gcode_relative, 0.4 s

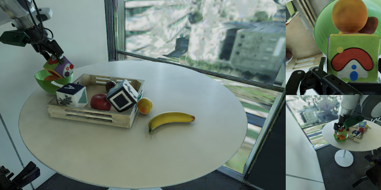R 560 295 134, 38 -4 -93, -6 100 -6, 88. Camera 166 -416 398, 72 48 -50, 57 -82 3

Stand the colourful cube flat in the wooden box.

G91 G1 X0.2 Y-0.4 Z-4.3
